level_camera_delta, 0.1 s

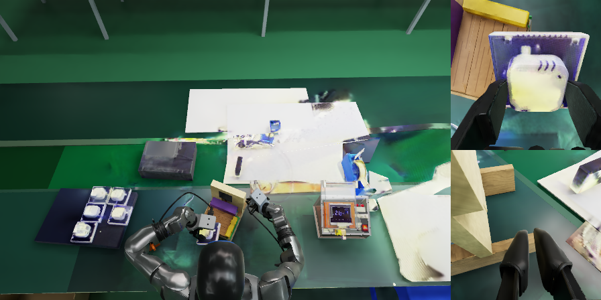R 90 1096 484, -67 51 55, 63 0 77, 7. L -87 1033 328, 44 90 -7, -17 1 -99, 51. Camera 1178, -1 82 57, 100 1 0

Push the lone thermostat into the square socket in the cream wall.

R500500500500500500501 L540490488498500484459
